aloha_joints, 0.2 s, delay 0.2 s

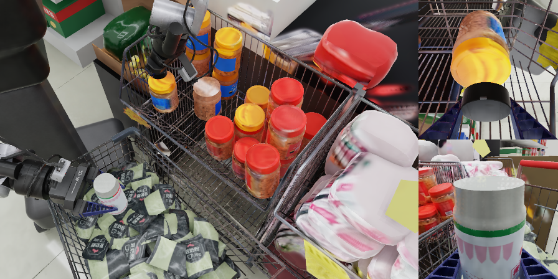R joints -22 -15 64 -74 -28 -19 -100, 314 180 213, 50 87 -4, 87 -50 0, 55. L joints -20 107 -99 -126 71 20 33, -77 391 183, -30 -16 -94, 50 -86 -1, 54. Camera 700 262 1001, -50 19 -84, 35 94 1
[-0.345, 1.876, -1.727, -2.197, 1.240, 0.346, 0.581, 0.52, -0.386, -0.262, 1.126, -1.287, -0.492, -0.332, -1.745, 0.53]

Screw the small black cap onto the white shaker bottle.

[-0.529, 1.997, -1.542, -2.345, 1.608, 0.551, 0.467, 0.13, -0.386, -0.262, 1.126, -1.287, -0.492, -0.332, -1.745, 0.13]
